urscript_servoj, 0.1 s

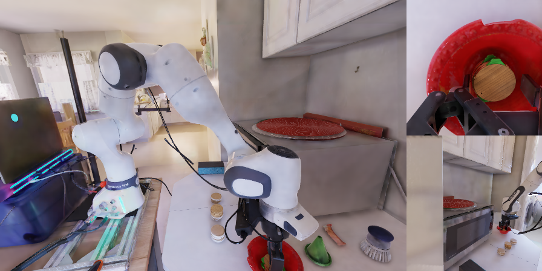R joints -44 35 14 -115 -15 149 1, 521 -298 32, 0 1 -100, 32 95 1, 64. Camera 320 -645 523, 5 96 -28, 100 -6 -5
servoj([-0.7697, 0.6167, 0.2415, -2.0069, -0.2647, 2.5950, 0.0216])
rq_move(69)

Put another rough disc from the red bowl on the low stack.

servoj([-0.7708, 0.6144, 0.2418, -2.0063, -0.2639, 2.5931, 0.0206])
